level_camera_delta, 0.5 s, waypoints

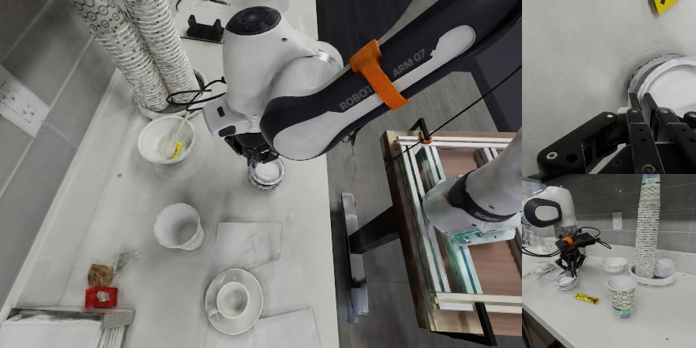R -24 527 300, -3 100 -3, 93 2 -38, 9. Camera 584, -1 89 45, 100 1 0

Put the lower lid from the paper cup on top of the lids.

R501505498500500502491
